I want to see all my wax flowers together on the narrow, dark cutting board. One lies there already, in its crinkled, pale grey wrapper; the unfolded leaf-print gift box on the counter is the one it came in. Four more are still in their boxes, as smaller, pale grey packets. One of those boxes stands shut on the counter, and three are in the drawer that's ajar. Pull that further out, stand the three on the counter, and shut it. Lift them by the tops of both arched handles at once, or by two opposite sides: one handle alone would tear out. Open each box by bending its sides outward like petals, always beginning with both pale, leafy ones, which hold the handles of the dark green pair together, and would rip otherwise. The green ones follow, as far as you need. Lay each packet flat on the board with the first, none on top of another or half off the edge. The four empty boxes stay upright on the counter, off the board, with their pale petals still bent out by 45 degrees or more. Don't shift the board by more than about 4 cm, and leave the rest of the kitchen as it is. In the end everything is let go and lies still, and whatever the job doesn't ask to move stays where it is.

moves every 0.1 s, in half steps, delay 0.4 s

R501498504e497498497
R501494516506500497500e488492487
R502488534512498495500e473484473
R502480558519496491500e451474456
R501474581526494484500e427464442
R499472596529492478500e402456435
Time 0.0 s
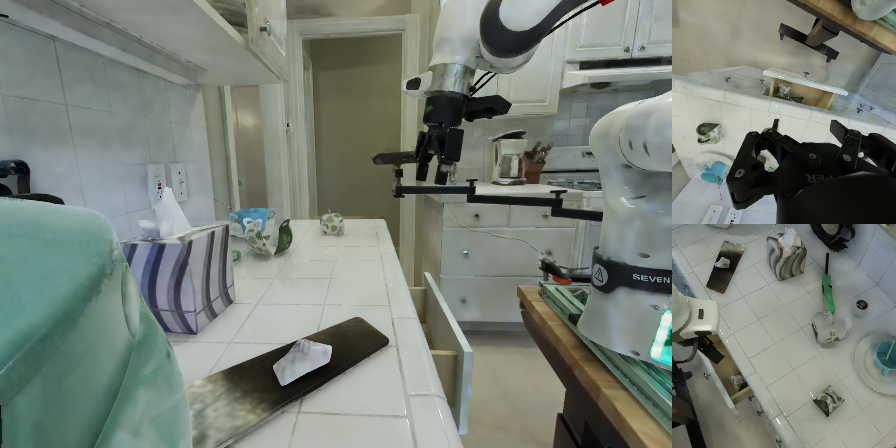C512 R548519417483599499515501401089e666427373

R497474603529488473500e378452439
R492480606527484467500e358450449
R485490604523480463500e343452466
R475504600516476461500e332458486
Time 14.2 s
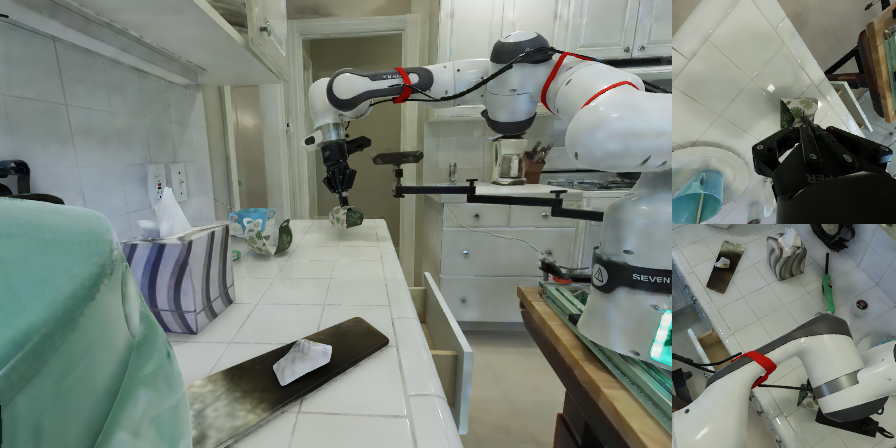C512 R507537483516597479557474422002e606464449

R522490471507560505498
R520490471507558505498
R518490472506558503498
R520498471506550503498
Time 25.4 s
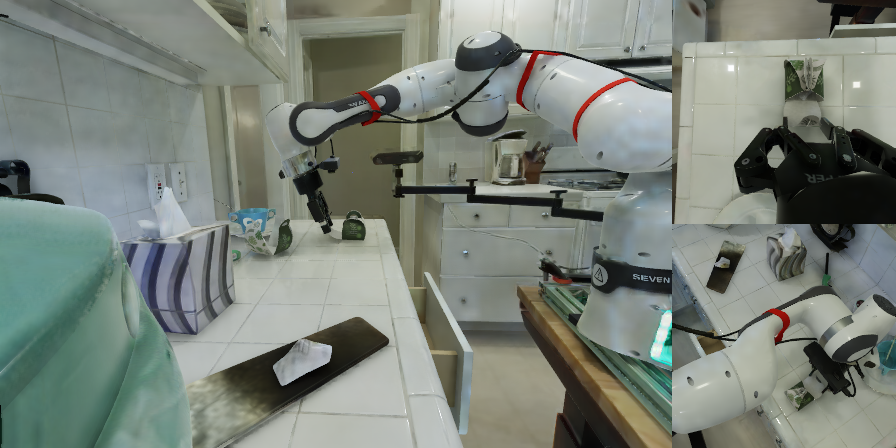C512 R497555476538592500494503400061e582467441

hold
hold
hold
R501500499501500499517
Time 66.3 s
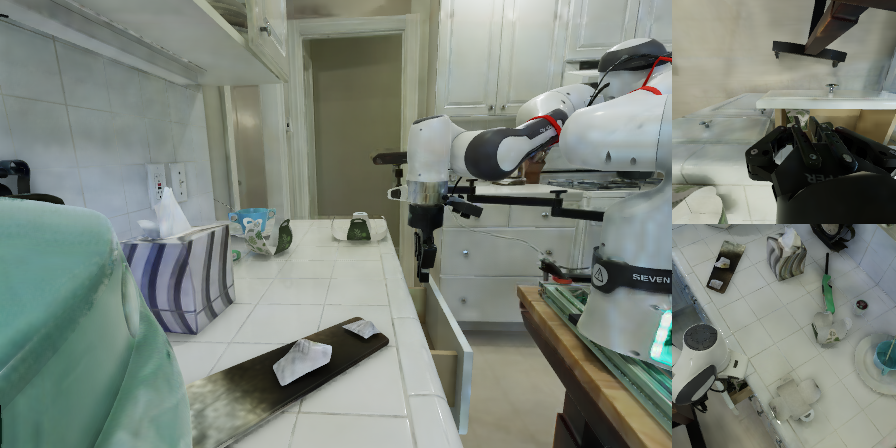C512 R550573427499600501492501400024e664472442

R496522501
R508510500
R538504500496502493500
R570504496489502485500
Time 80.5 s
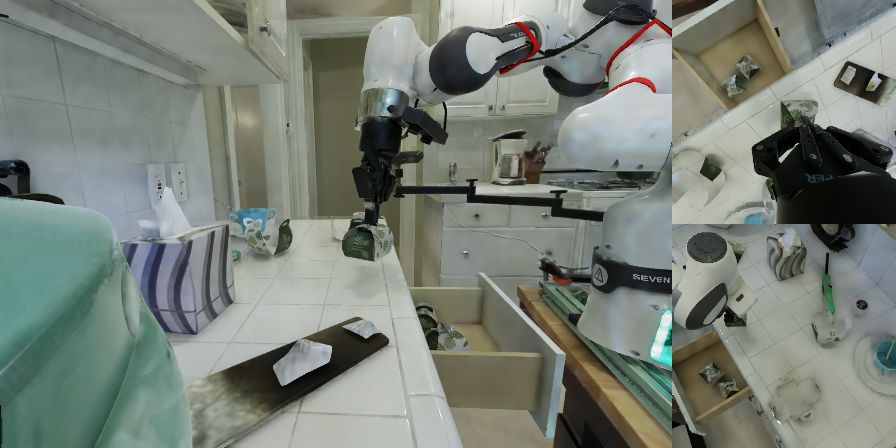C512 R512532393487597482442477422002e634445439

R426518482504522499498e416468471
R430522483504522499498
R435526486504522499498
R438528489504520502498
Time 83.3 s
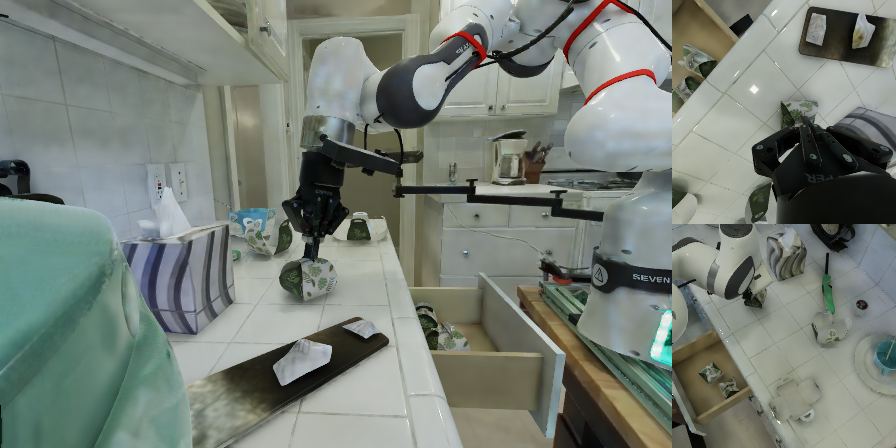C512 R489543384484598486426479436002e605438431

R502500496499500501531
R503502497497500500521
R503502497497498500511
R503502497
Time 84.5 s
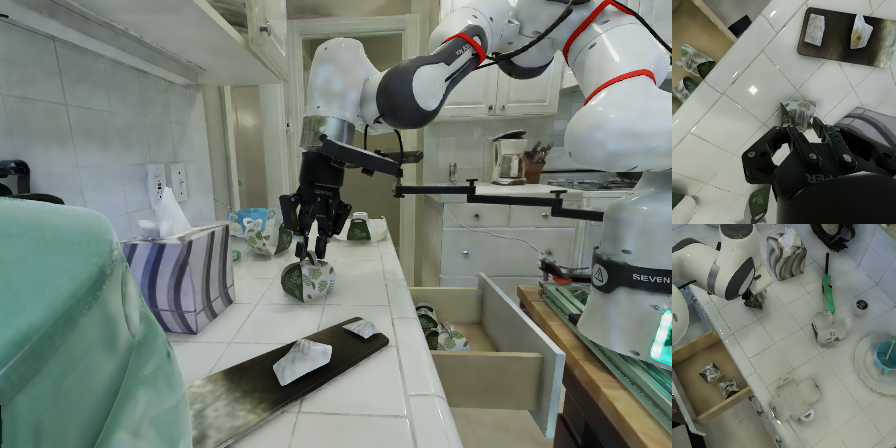C512 R489543383483597485426477436037e605438432

R514442512501500499518
R512444510501500499515
R514458506500500497505
R511480500
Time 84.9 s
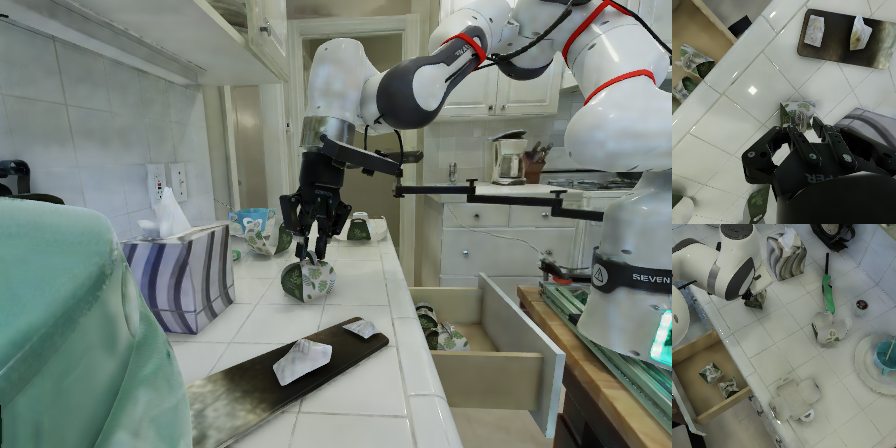C512 R489543383483597485427477436040e606438432

R512490495
R510492493
R510492493
R507492496
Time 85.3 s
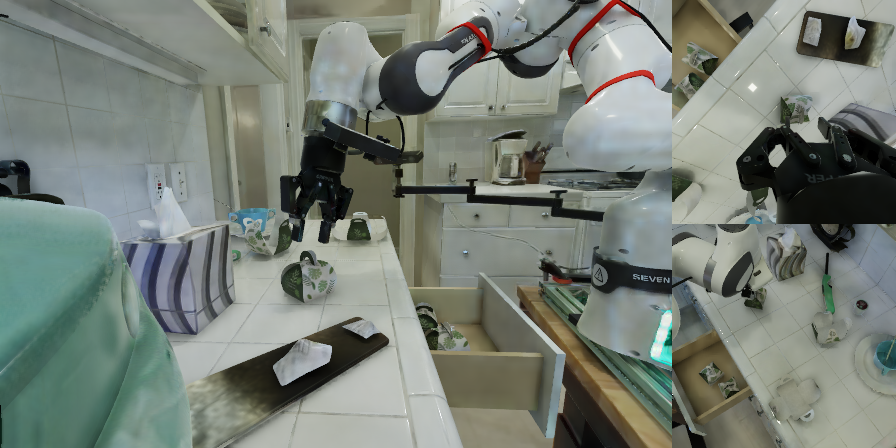C512 R489537385481597486427477435055e609438432

R504492499
R503496503
R500498503
hold
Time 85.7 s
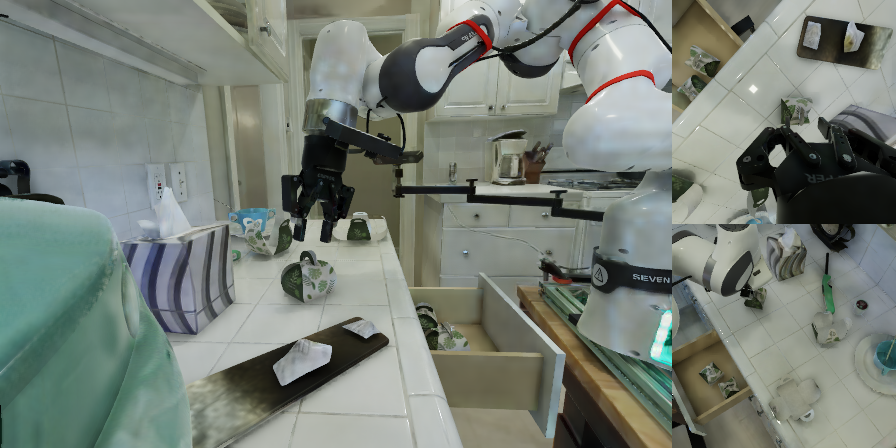C512 R490536384483597485427478435055e609438432

hold
hold
R500502497506500500500e496500498
R505508490517500498500e483506502
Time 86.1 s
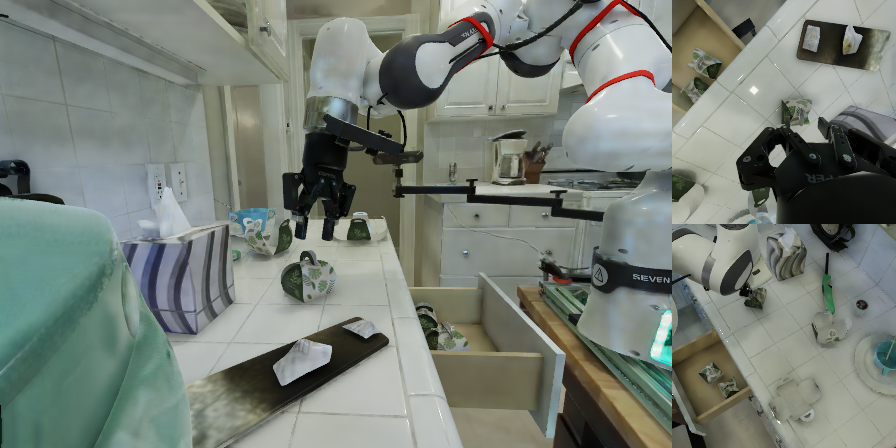C512 R491536384484598485427478435055e609438432

R508514485534500496500e466514504
R498514480548502499500e446522506
R484506480555506506500e432530509
R467494485552510515500e432532509
R461488493539510518500e445530508
R465490497522508515500e464524509
R474496502508506512500
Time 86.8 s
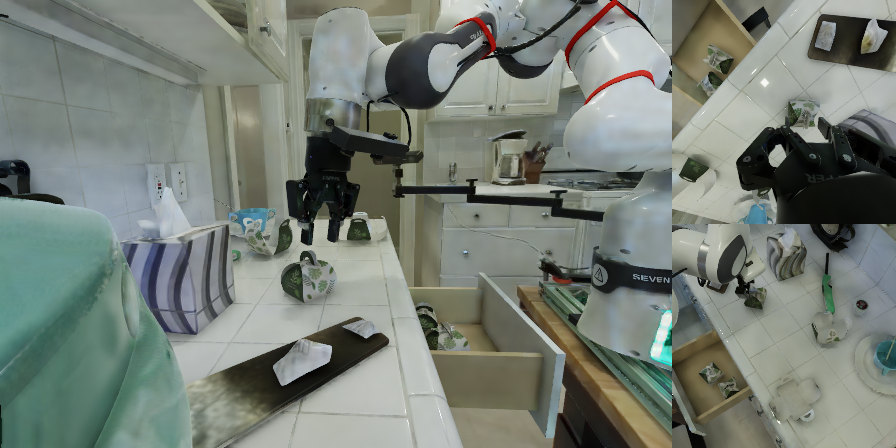C512 R493537383486599510427497431055e604439432

R480498502502506509500
R483500499500504506500
R485500498500504506500
R486502497500502506500
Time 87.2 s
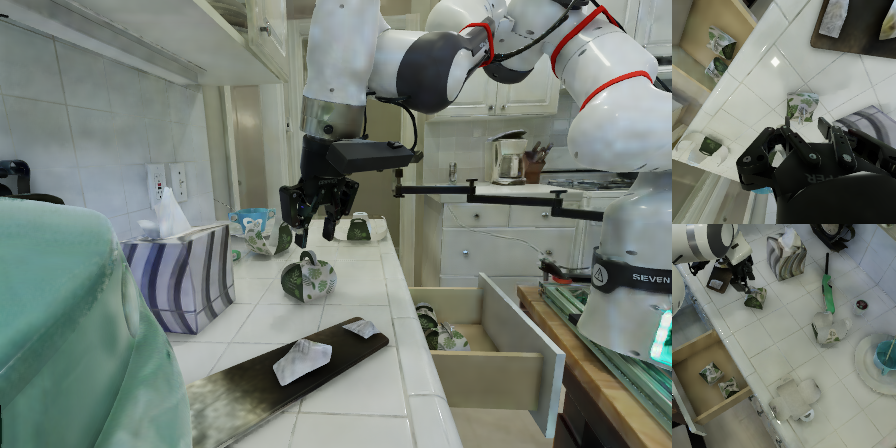C512 R491536382482596523426502433055e599440432

R487502495
R492504494
R496504496
R497504497
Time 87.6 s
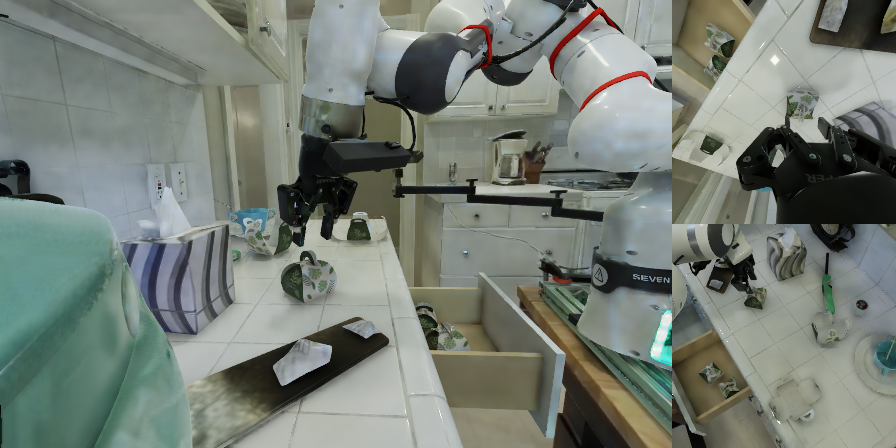C512 R490536383481595523425501434055e599441432

R499504501
R499504501
R500502503
hold
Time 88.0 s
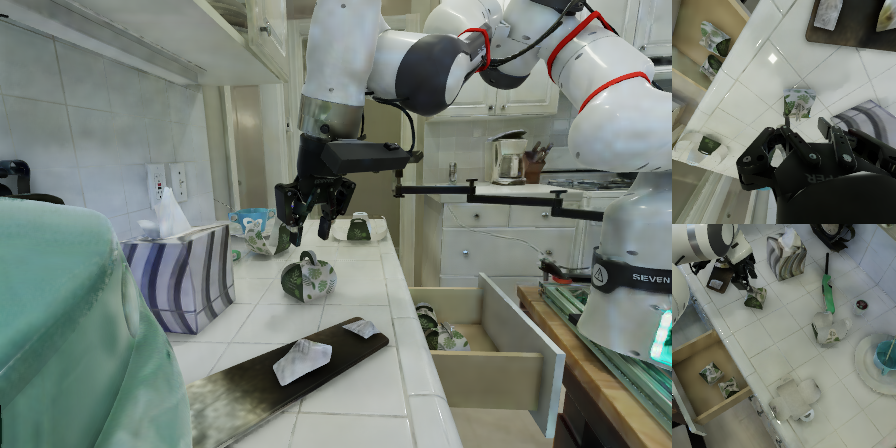C512 R489536382480595523425500434055e598442433

hold
hold
R493514510510500507508
R487530518518500516508
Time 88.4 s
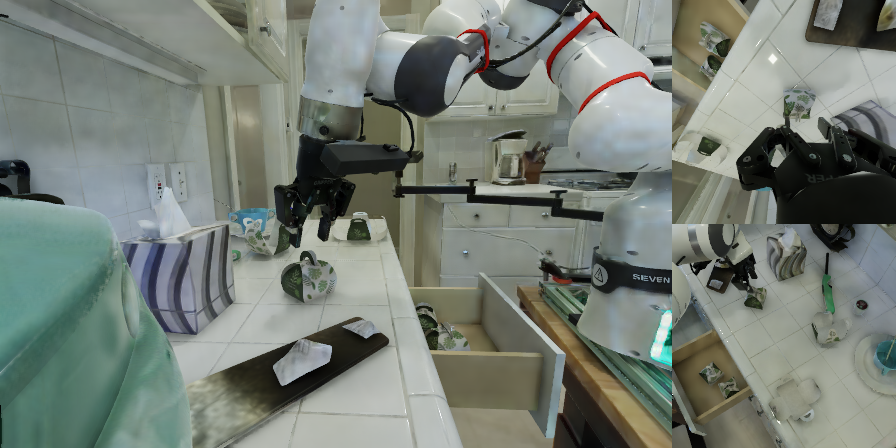C512 R489536382480595523425500434055e597443433

R485544522526500522514
R486552521529498525508
R488552522531498528513
R486550524531498528508
R491538519523498519506
R494528514514498512500
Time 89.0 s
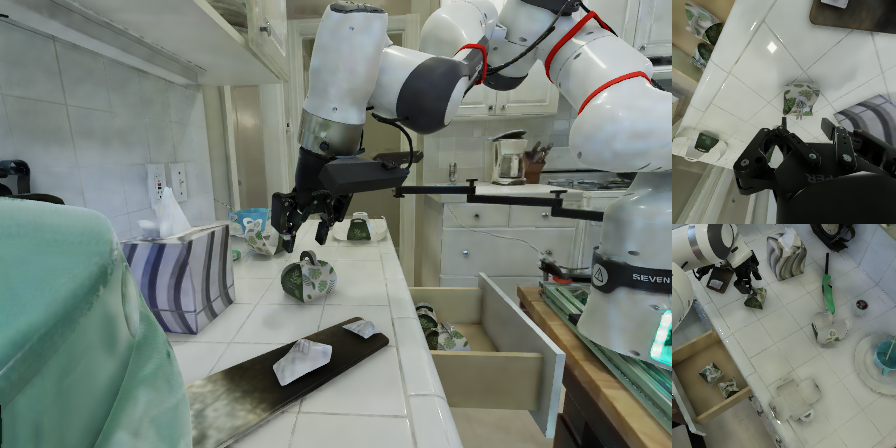C512 R485542386470589534425500434072e595442431

R497514508508498506500
R498506507
hold
hold
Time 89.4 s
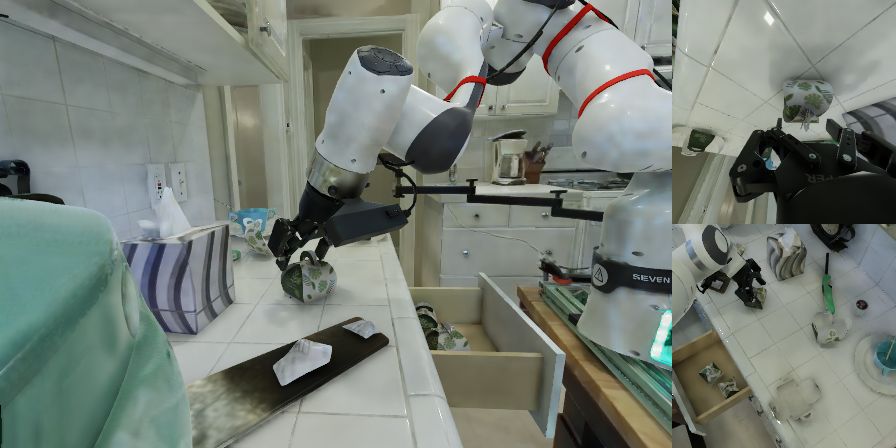C512 R483548389463582543425501434079e591441429

hold
R502500496
R503498497500500503469
R504498499501500501469
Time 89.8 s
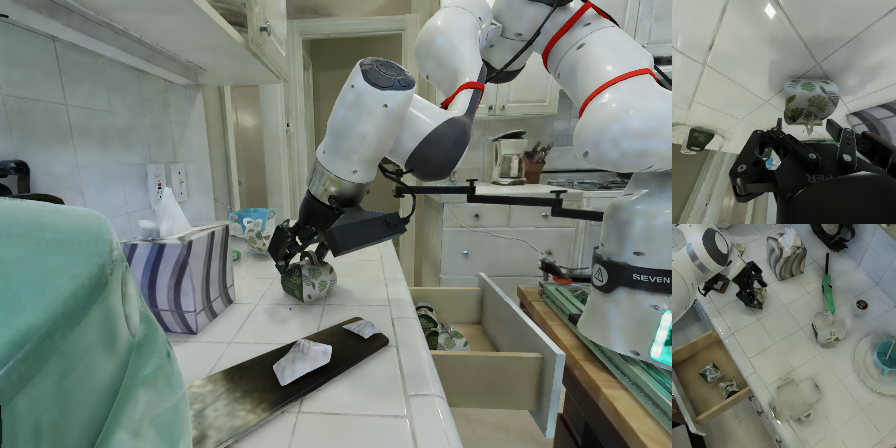C512 R483549390462581544425501434079e591440427

R506500500496500496472
R504502502490500490482
R503504506478500479485
R497504511466500469485
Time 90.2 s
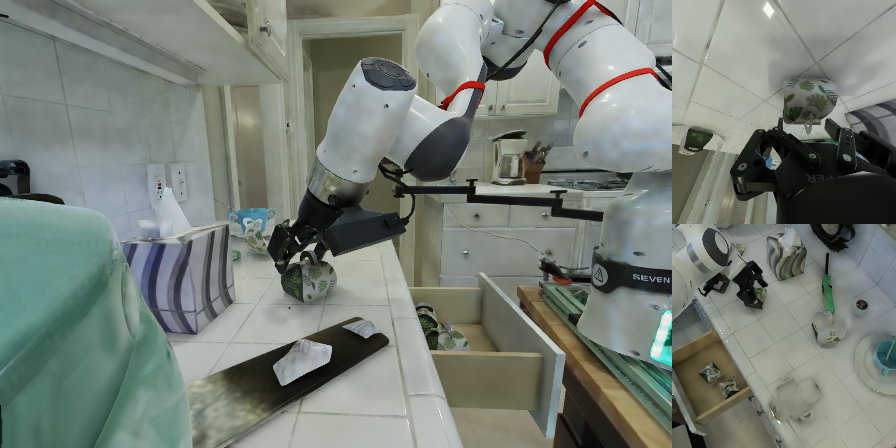C512 R482549390461581544425500433065e591439426

R492504515458500463485
R488506514453498461490
R488512508449496460490
R490516504446496460490
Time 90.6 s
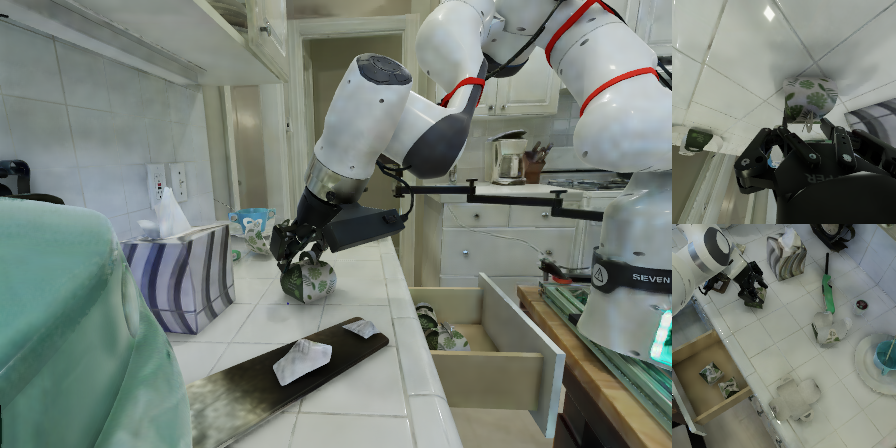C512 R482548391468586539424502434062e591440427

R494520503448496458490
R497522500448496458490
R497524494446494457490
R496526490446494457490
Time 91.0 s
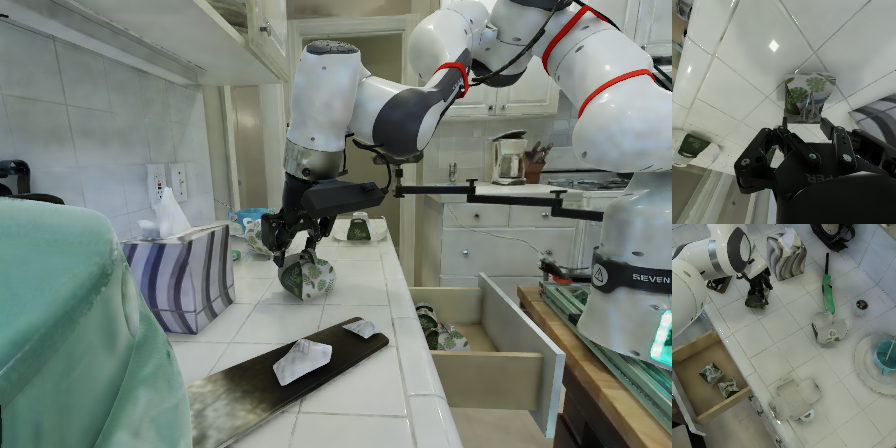C512 R479548394483596522424501435062e591445432

R496528490446494457490
R498528489445492455490
R499530487445492455490
R501530486445492455490
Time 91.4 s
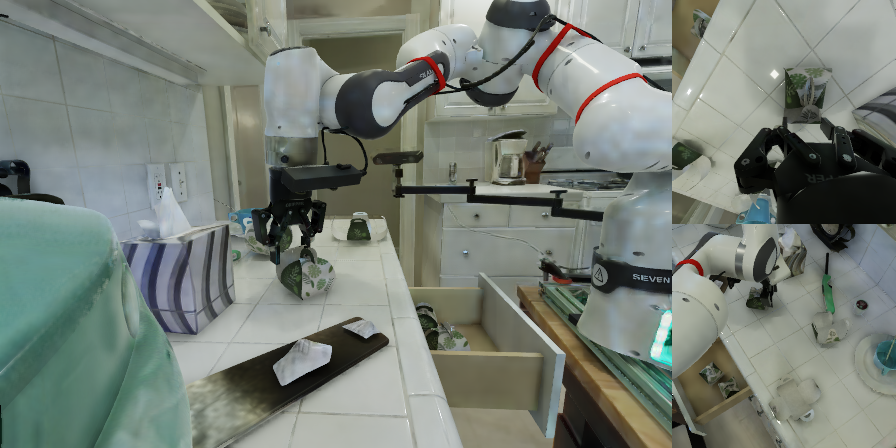C512 R478549397497600505423501436062e588453437

R503528483455492466490
R506528483456492467490
R510528485453492464490
R513524485457492469490
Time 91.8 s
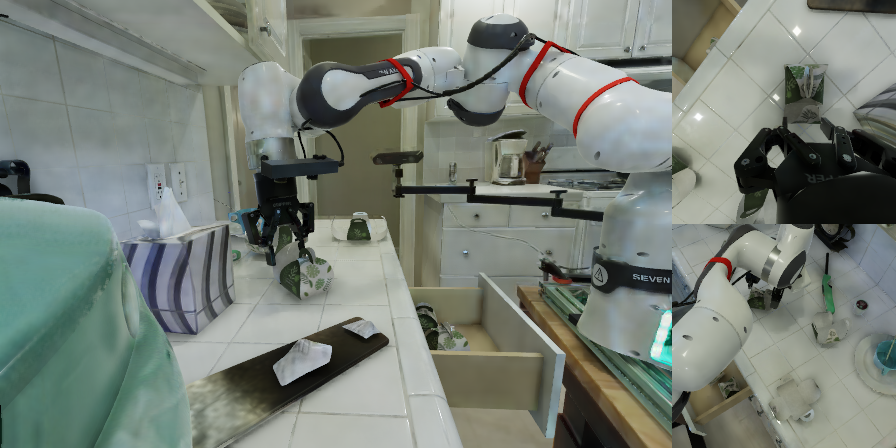C512 R477551398515598486423502436062e581462438

R512526486460492472490
R516526485460492472490
R519526485464492476490
R519524485467492479490
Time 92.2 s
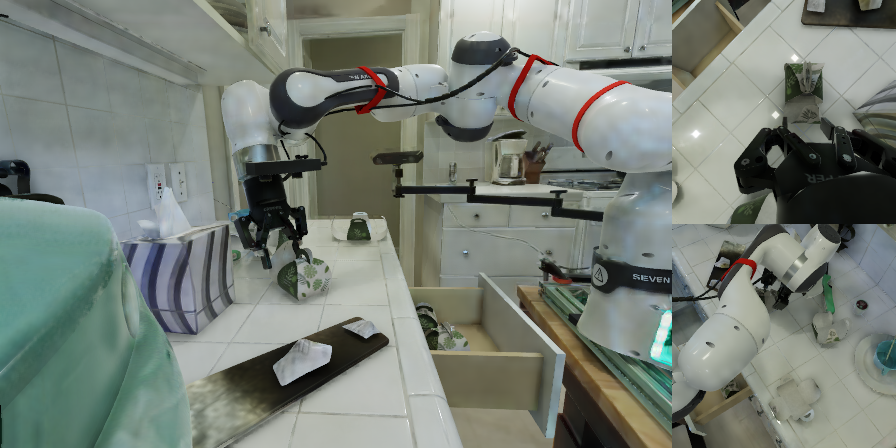C512 R475552398527592471423502436062e574471437

R522524485472492482490
R525522485478492485490
R527520486479492486490
R530520486481492488490
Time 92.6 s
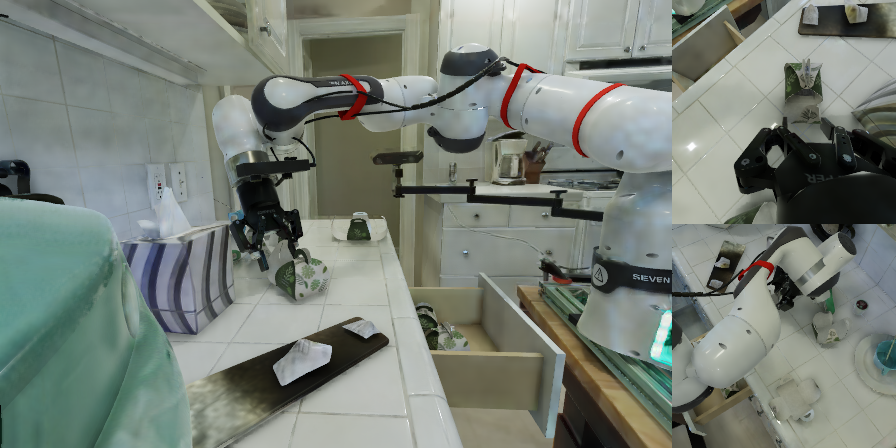C512 R474553398532588464423502436062e570475435

R532520487481492488490
R526520490483494491490
R517516492489496494490
R509508495494498497490
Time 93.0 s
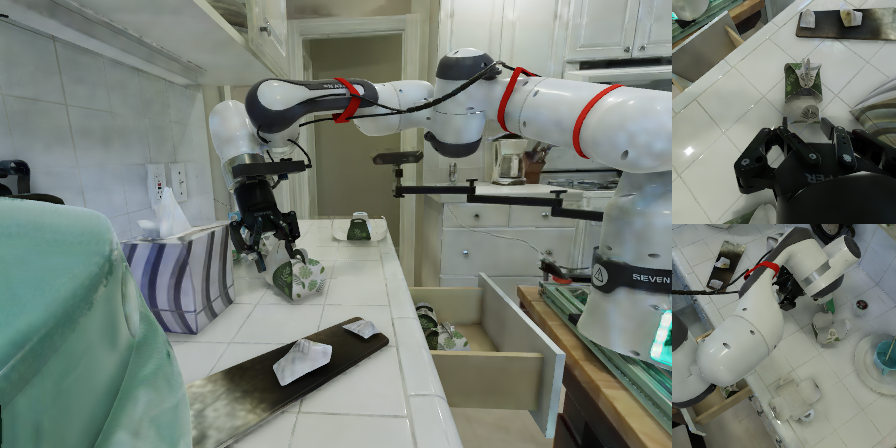C512 R474553398535586462424502435062e568478434

R503500497
R500494500
R499492499
R500494500
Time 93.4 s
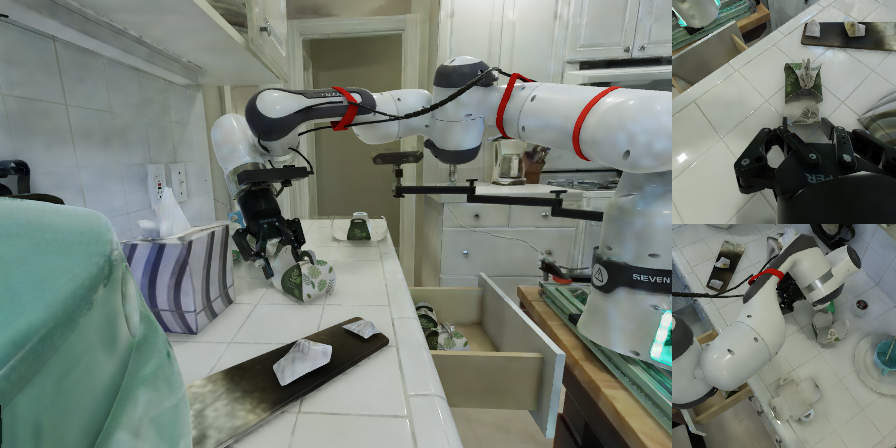C512 R477556397539581457425500433062e567481434

R499494501
R500494503
R501496504
R501498504
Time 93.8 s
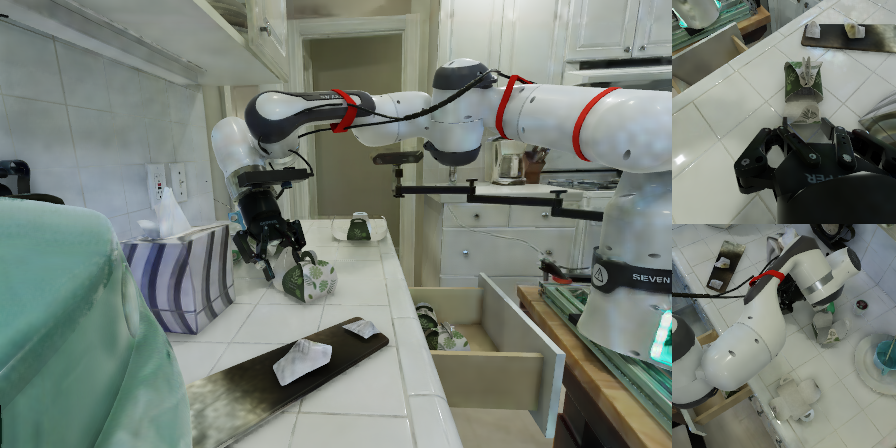C512 R477556396539581456426500433062e567481434

R501498504
hold
hold
hold
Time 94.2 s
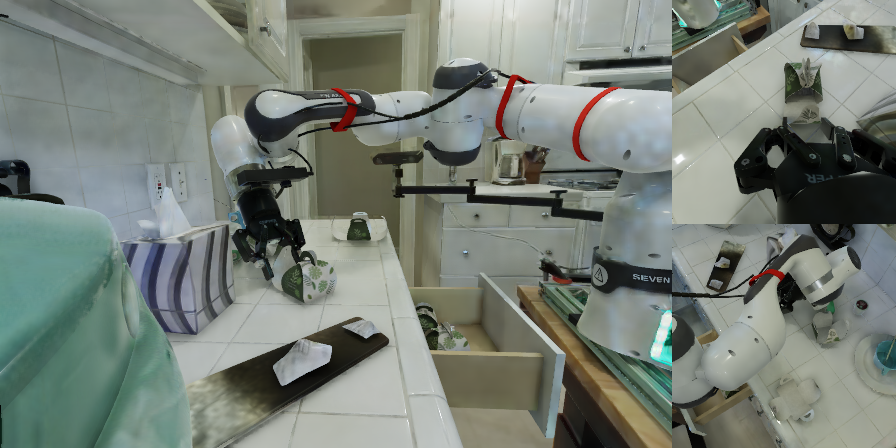C512 R477556396539581457426500433062e567481434

R501504501
R501504501
R501504501
R503504500499500499516
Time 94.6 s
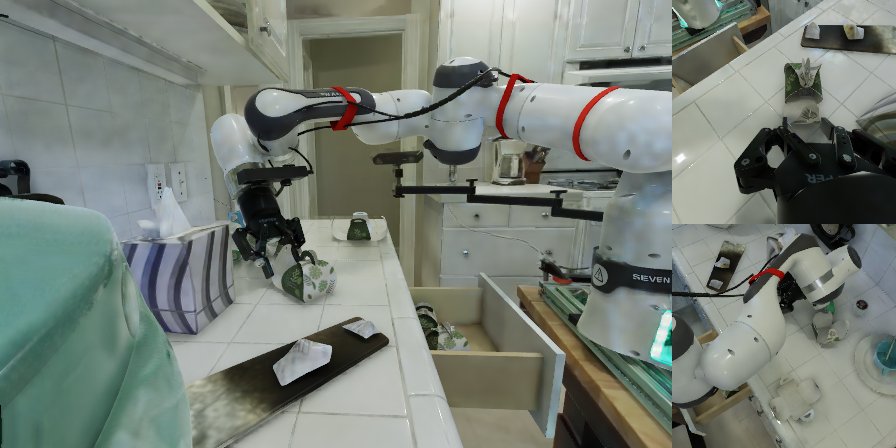C512 R477555396539581457426500433062e567481434

R503506500499500499516
R507498496499500499516
R507488493499502499508
R525454471
R543418452
R561422436
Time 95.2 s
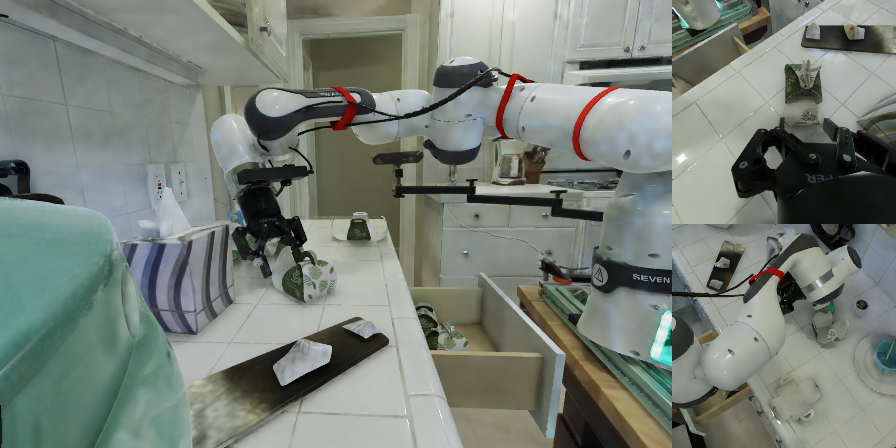C512 R477555396540581457426501433079e567480434

R574440429
R578468431
R568500435
R558520439496502504500
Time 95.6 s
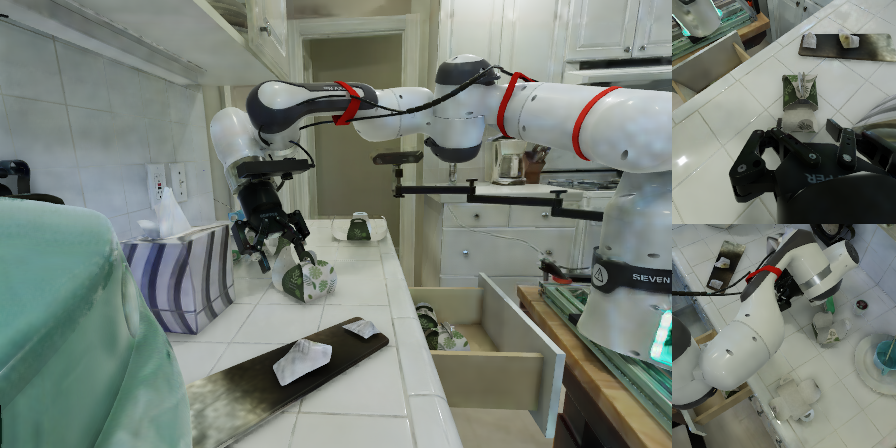C512 R481547390540581457426502433079e570478436

R540524455494502505500
R524522470494504505500
R508514482495504507500
R499508487495504507500
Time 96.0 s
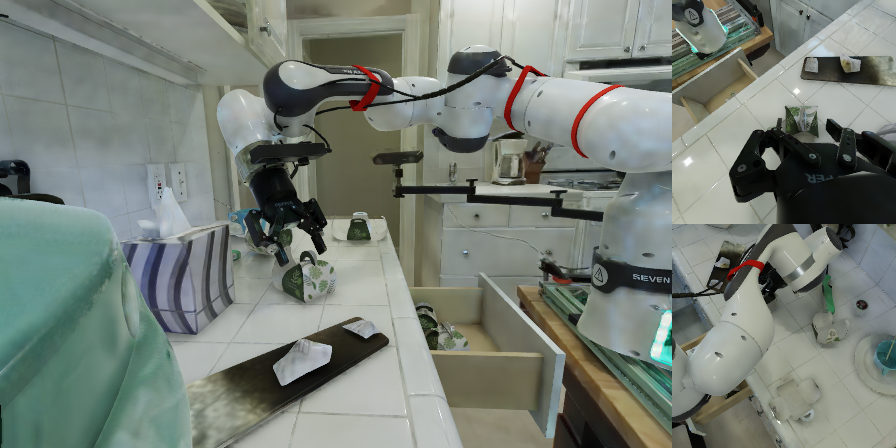C512 R491547382542581459427504432079e576474440

R493502490495504507500
R490500493497504506500
R489498494497504506469
R489498494497504506469
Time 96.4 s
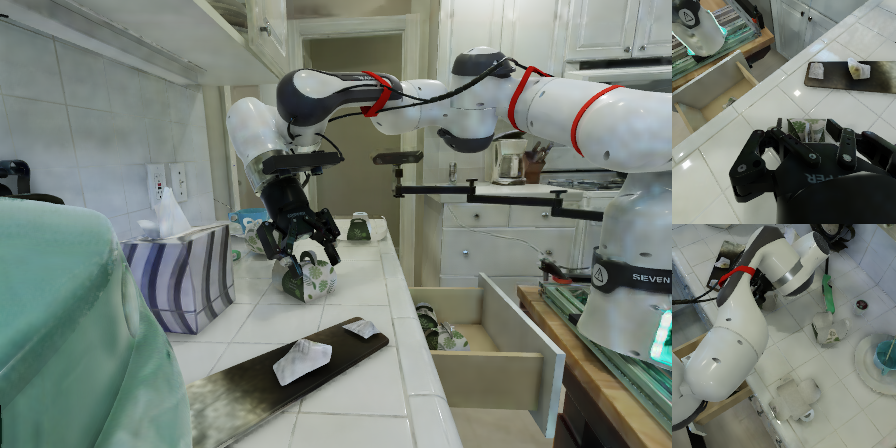C512 R494550379543580458427503432079e578474441

R493496493501502510472
R499496493507502513482
R503498492520500522485
R509498492531500528485
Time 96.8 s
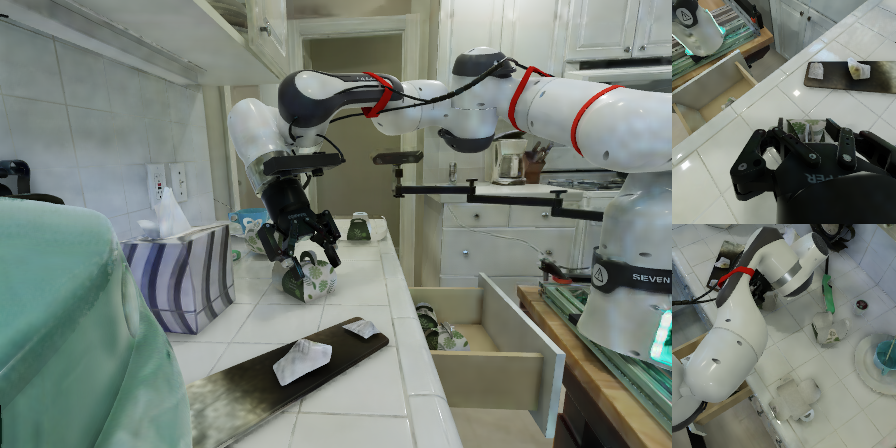C512 R494550379541581458426502433065e579474442

R513500491540498534485
R519502494544498536490
R520502495545498537490
R523502498545498537490
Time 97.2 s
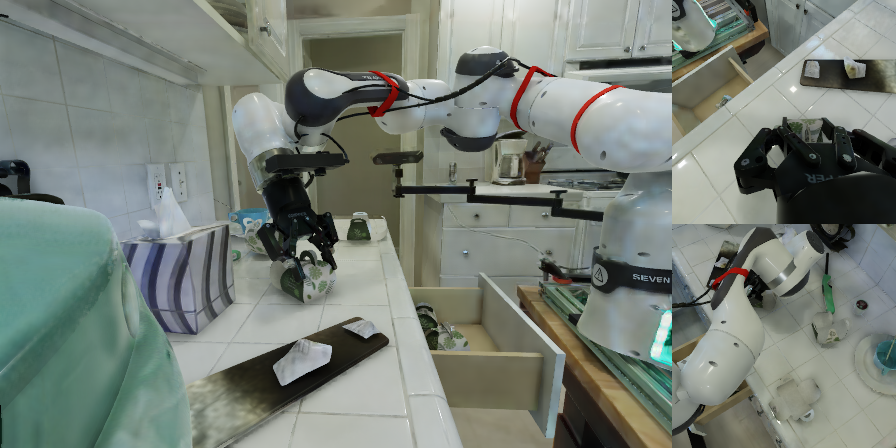C512 R493550377534586461425500434063e582472443

R521502499545498537490
R520502501547498536490
R517502503547500536490
R514502503547500536490
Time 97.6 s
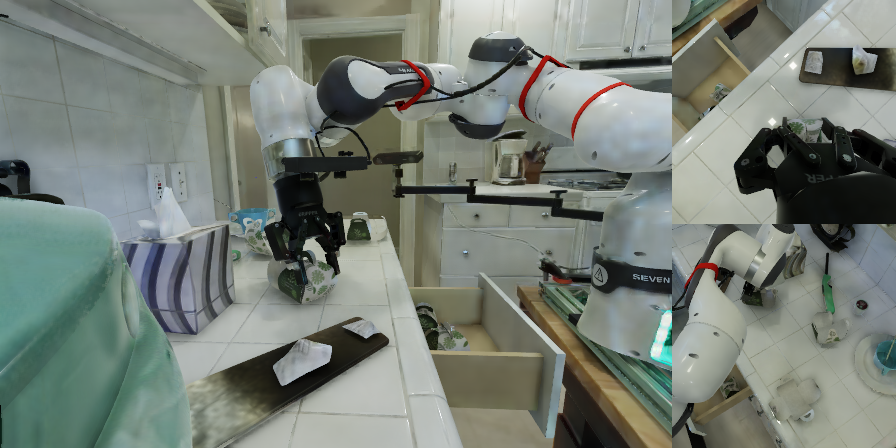C512 R494551374515597481425499434063e588464443

R513502505545500537490
R511500506545500537490
R508500506545500537490
R505500506545502537490
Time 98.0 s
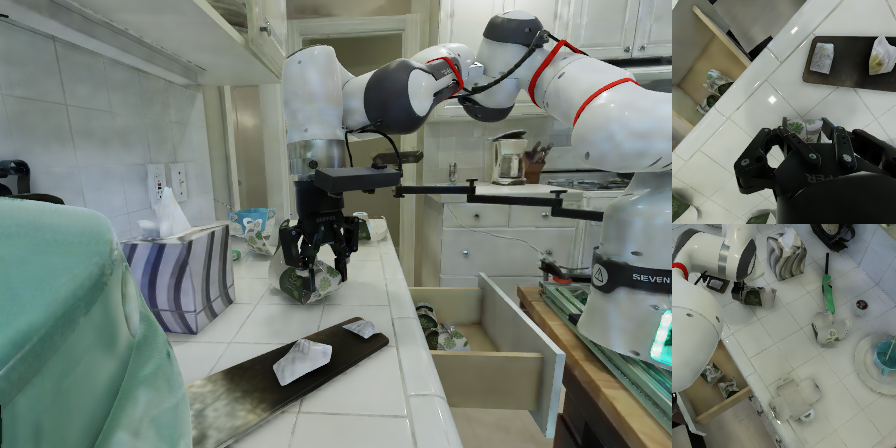C512 R497553372500600498425499433063e591456440

R500494508534502528490
R495494507534500528490
R490494504537500531490
R487492501530500527490
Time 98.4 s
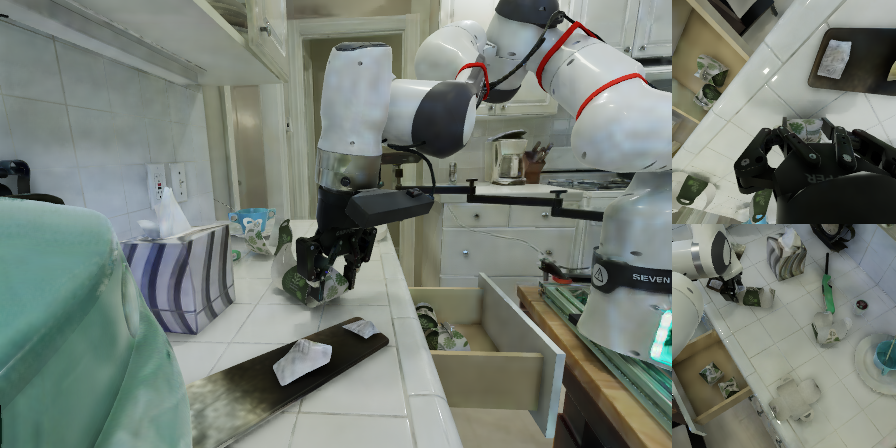C512 R499555371483597518425499433063e592447434

R487492498529500525490
R484494501527500521490
R486494502523500519490
R486494502521500516490
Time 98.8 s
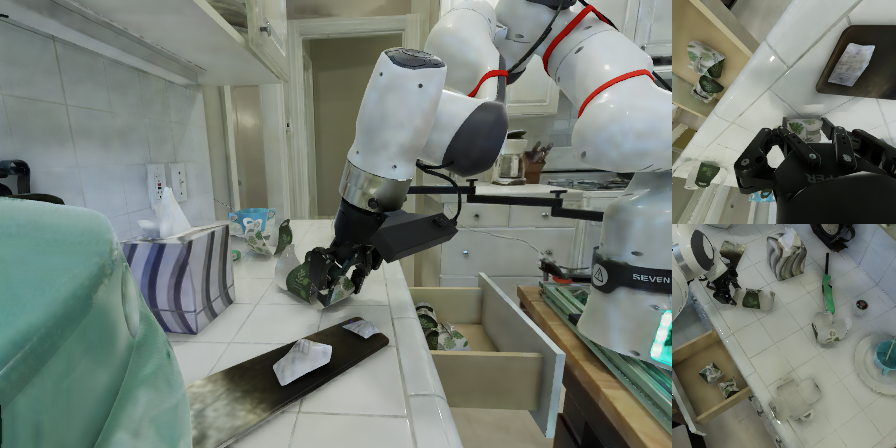C512 R501556372471591531425499433063e592440428

R484494504515500510490
R484492504510502507490
R484492504508502506490
R484492504507502505490
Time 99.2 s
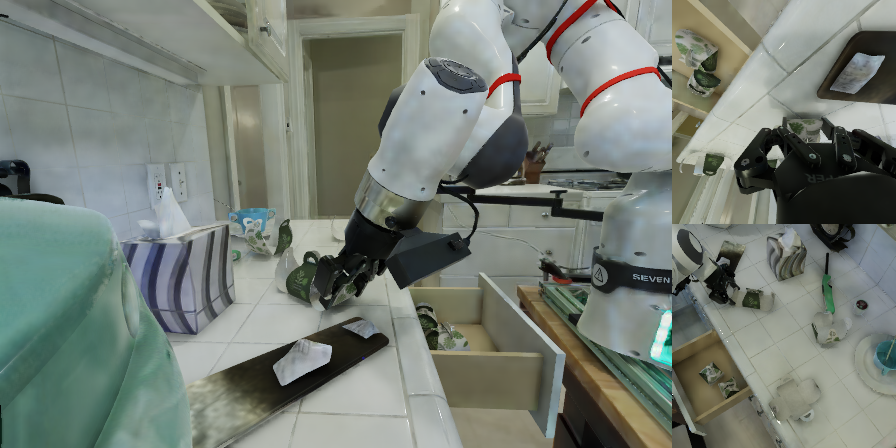C512 R501557371464585539426500433063e590436422

R484492504507500505490
R484492501506500503490
R486492499
R489492500
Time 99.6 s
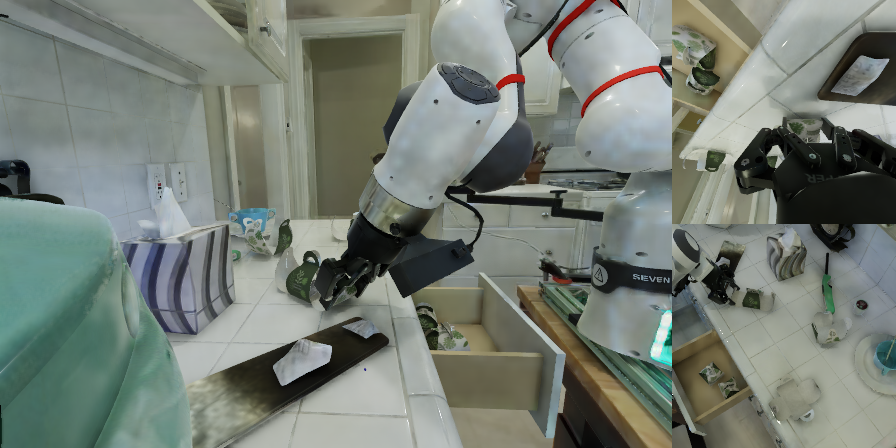C512 R501557372463583542425500433063e589435419

R493494498
R496496498
hold
hold
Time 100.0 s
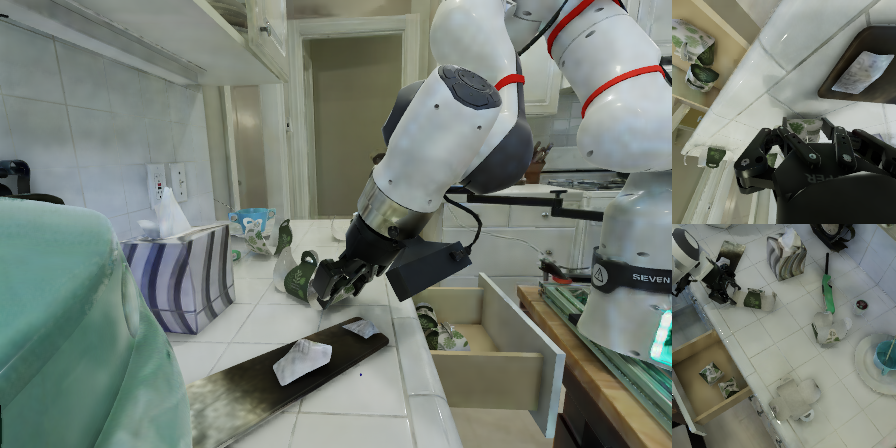C512 R499556372462582544425501434063e588434418

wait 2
R500498497499500501516
R502498496500500503516
R505460490488500490516
R510422485475500479507
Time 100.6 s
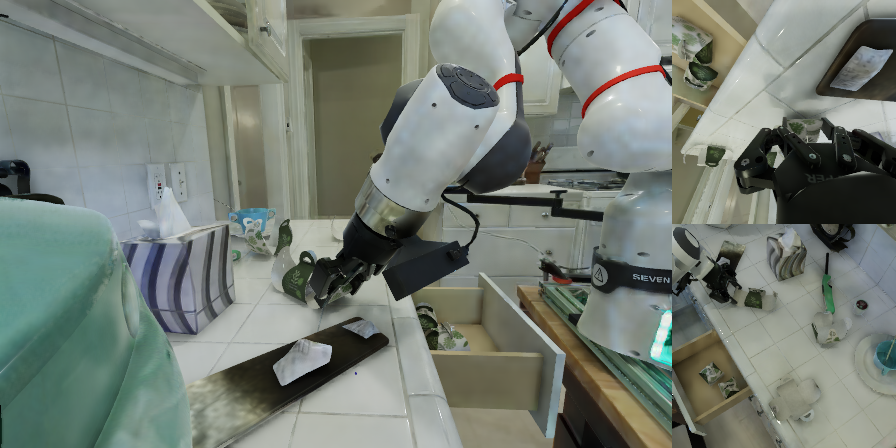C512 R499556372462581544425501434063e588434418

R512394486463500469500
R507382493456498464500
R503414503464482467500
R500446506476464471500
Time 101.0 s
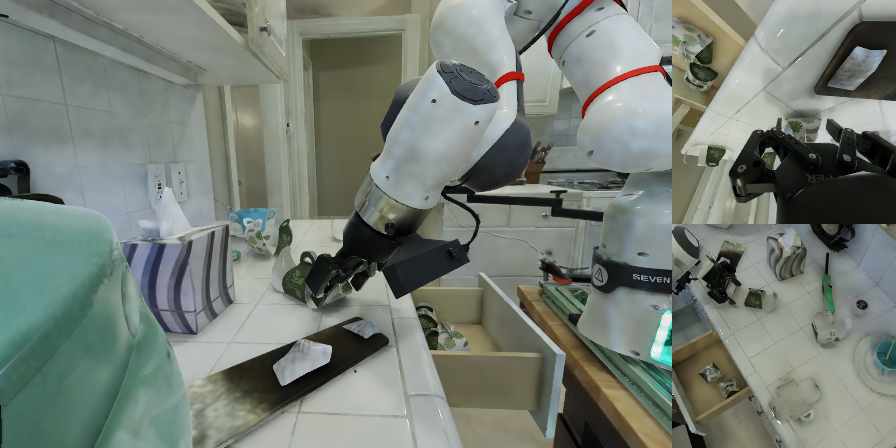C512 R499550370466585541425501434079e592434420

R500476508483452475500
R500490508487448477500
R495494510491446478500
R491496514491446478500
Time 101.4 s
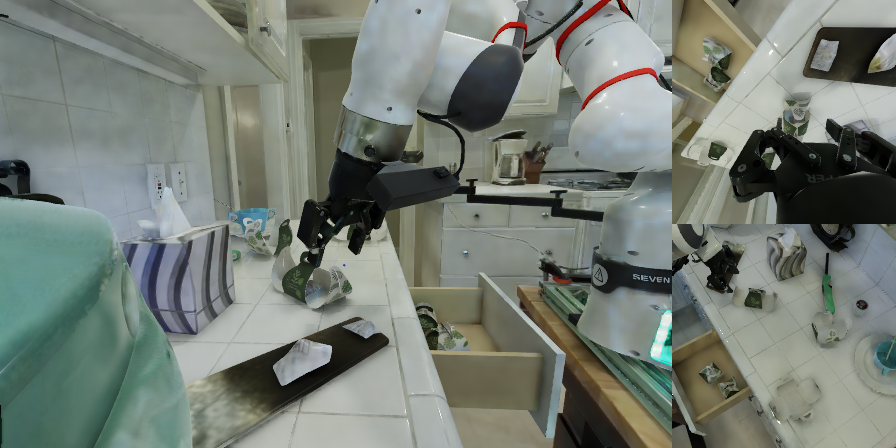C512 R498538370476593527431503428078e598436427

R488498517491444478500
R487498518491444478500
R487498518491444478500
R485500516492444480500
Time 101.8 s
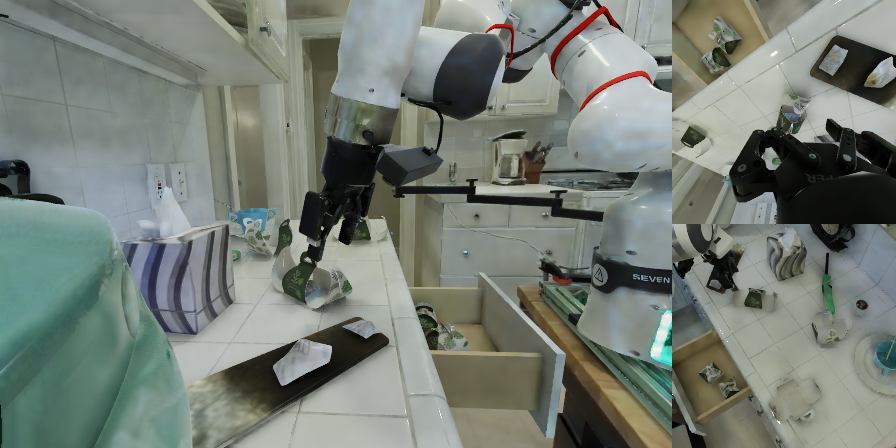C512 R497538371478595521450507413078e599441432

R485500514492444480495
R483500511492444480495
R483500511491444478500
R480500511491444478500
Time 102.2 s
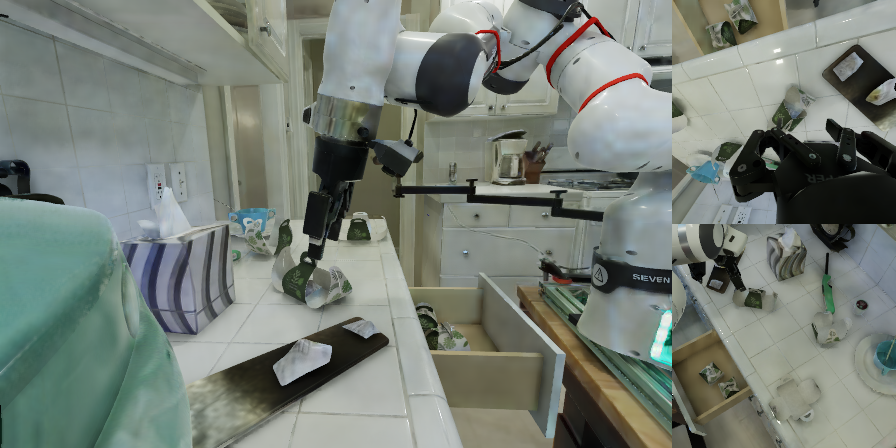C512 R494537374481597515477510403078e599446436

R481500512491444478500
R481502512492444480500
R481502512492444480500
R481502512492444480500
